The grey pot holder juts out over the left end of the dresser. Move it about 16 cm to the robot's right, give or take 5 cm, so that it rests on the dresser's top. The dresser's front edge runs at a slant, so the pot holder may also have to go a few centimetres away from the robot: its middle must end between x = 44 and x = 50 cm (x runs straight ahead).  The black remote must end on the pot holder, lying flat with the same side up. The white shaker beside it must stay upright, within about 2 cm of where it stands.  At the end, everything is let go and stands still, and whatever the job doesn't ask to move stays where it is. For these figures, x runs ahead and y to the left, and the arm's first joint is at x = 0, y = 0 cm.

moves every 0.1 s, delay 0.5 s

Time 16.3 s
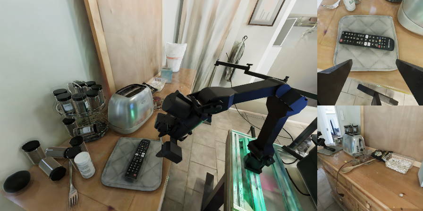C533 R507589323444583505507499600086

hold
hold
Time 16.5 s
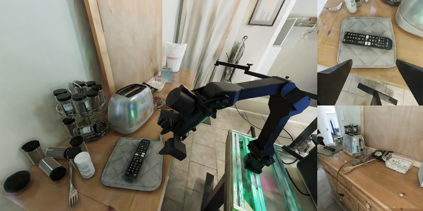C533 R509586323444583505507499600086

hold
hold
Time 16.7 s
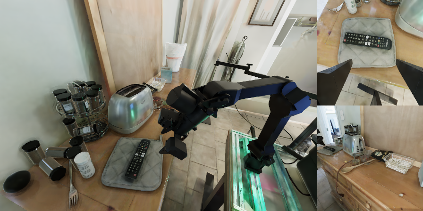C533 R509585323444583505508499600086

hold
hold
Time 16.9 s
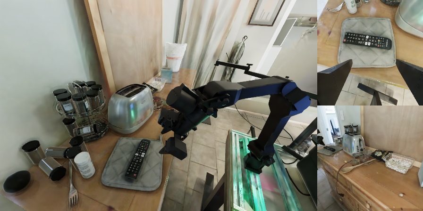C533 R509585323444583505508499600086

hold
hold
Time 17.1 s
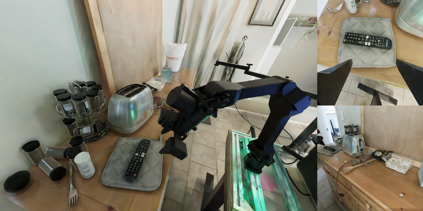C533 R509585323444583505508499600086

hold
hold
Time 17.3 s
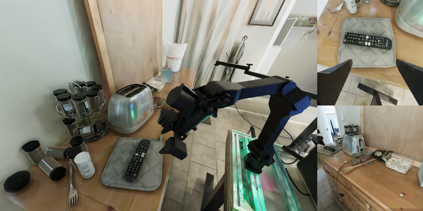C533 R509585323444583505508499600086

hold
hold
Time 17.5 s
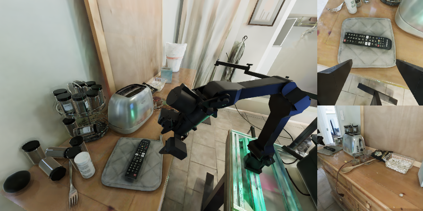C533 R509585323444583505508499600086

done
